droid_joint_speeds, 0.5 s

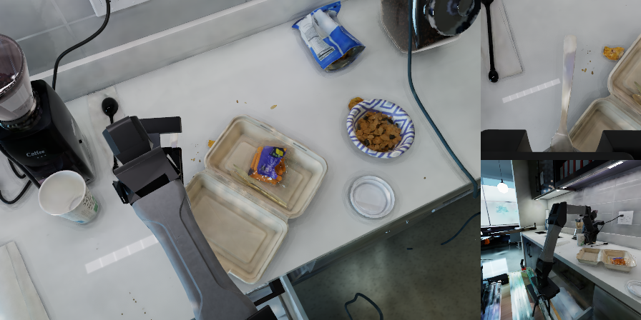R joints 4 113 111 -66 10 25, 424 21 86, 39 -14 -91, -38 -92 -2, 23. Camera 153 1 776, 37 -19 -91, -46 -89 0

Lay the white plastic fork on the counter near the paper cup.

[0.16, 0.14, -0.05, 0.15, 0.09, 0.25, 0.77]
